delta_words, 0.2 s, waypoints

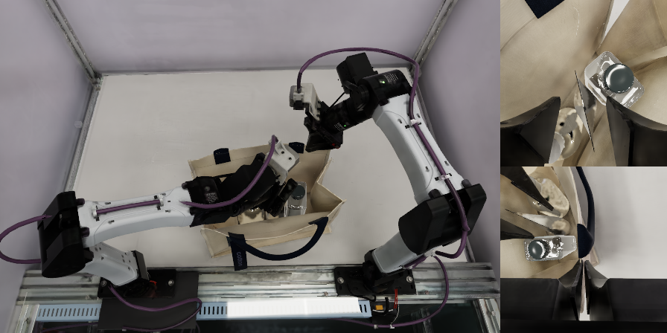R 120 699 450, -70 71 4, 17 11 98, 4. L 46 765 373, 60 55 58, 69 1 -72, 56. Camera 946, -2 87 49, 100 3 0

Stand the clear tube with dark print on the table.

R right 0 tipaway 0 close 4 L tipaway 0 close 41
